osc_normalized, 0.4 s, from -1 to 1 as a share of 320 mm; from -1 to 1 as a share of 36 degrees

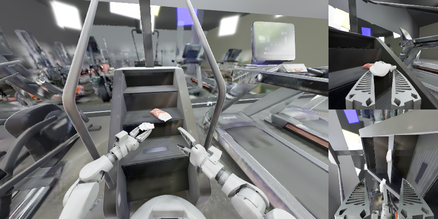R 428 -63 873, 84 54 -7, -8 -1 -100, 118. L 527 152 858, 85 -53 0, -53 -85 0, 68. Base. Head 0 30. Camera 43 25 1288, 87 0 -50, 0 -100 0

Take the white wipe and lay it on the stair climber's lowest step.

[0.158, 0.199, -0.078, 0.089, -0.013, 0.180, -0.97, 0.000, 0.000, 0.000, 0.000, 0.000, 0.000, -0.12, 0.000, 0.000, 0.000, 0.000, 0.000]
